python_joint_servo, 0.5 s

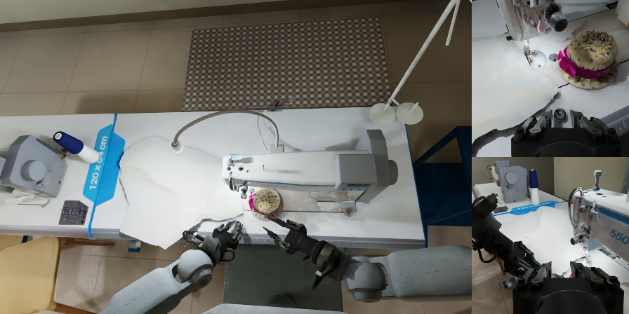R joints 8 34 -105 129 49 12 32, 290 40 148, 46 78 -42, 86 -50 0, 32. L joints 77 -33 10 -122 -49 27 -29, 307 153 12, 58 -28 -77, -42 -91 1, 31. Camera 152 1 1074, 36 15 -92, 5 -99 -14
right.servo_j([0.140, 0.585, -1.830, 2.258, 0.854, 0.216, 0.556])
right.gripper.move(0.032)
left.servo_j([1.337, -0.568, 0.173, -2.129, -0.864, 0.465, -0.505])
left.gripper.move(0.031)

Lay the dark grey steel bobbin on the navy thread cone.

left.servo_j([1.310, -0.569, 0.211, -2.099, -0.858, 0.441, -0.503])
